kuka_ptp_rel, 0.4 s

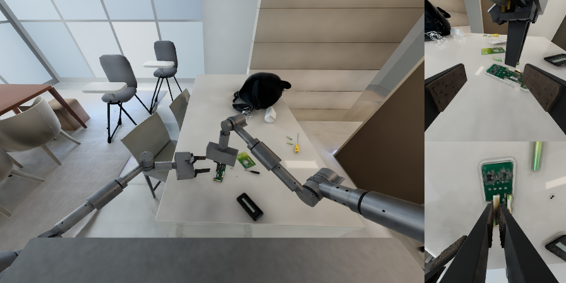R joints 149 -109 -96 -54 19 99 57, 544 -36 54, 0 6 -100, -33 -94 -6, 7. L joints 66 105 -76 -69 -86 44 82, 563 41 67, 26 -92 -28, -96 -28 0, 77. Torso joints 397. Base. Camera 84 1 718, 71 0 -70, 0 -100 0

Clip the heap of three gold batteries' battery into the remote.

R: PTP_REL {A1 4.85, A2 -0.15, A3 -6.93, A4 5.30, A5 4.18, A6 -1.36, A7 0.85}
R: GRIP(0.0)
L: GRIP(78.0)
SET_base({forward 0.0, left 0.0, turn_left 0.13})
